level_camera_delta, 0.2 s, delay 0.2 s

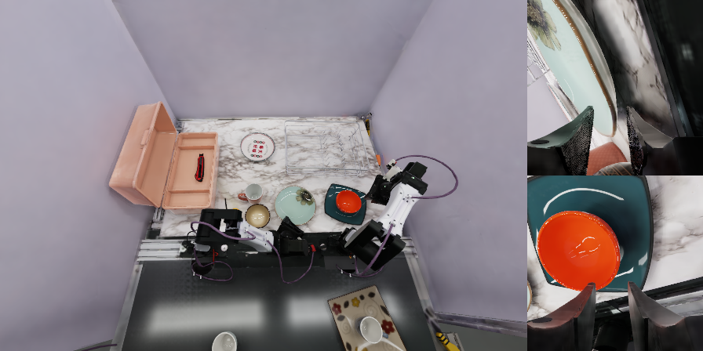R 444 804 345, -2 91 42, 91 20 -37, 28. L 103 926 278, 41 62 67, -36 78 -51, 31. Camera 950, 0 87 49, 100 0 0

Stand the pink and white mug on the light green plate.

R500500500500500500501 L493496487499501499501
